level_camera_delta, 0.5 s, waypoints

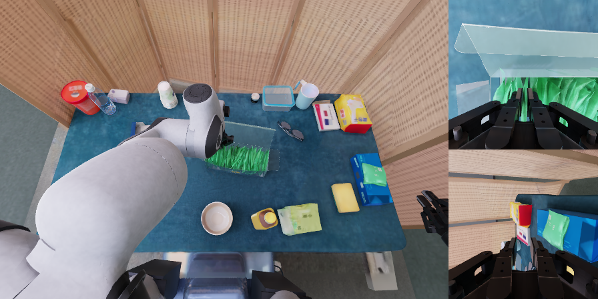R 625 623 89, -1 44 90, 1 90 -44, 20. L -13 717 304, 14 99 1, 98 -14 -16, 7. Camera 829, 1 93 37, 100 -1 0

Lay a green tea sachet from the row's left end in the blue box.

R500500500500500500501 L493451497500500500493
